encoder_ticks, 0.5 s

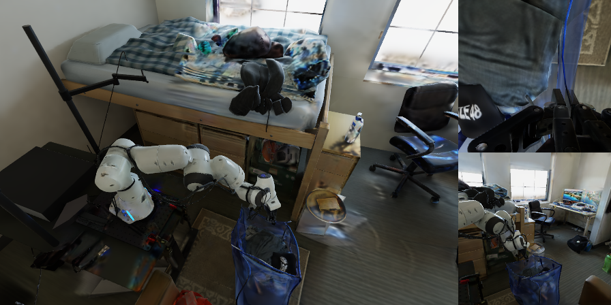R joints 20 82 7 -65 -52 150 73, 287 -670 564, -18 -31 -94, 98 -17 -13, 9. Camera -462 -648 1799, 69 24 -69, 33 -94 0
2275,2980,2126,1308,1451,3753,2878,9

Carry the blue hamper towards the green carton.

2326,2993,2151,1365,1456,3737,2849,0
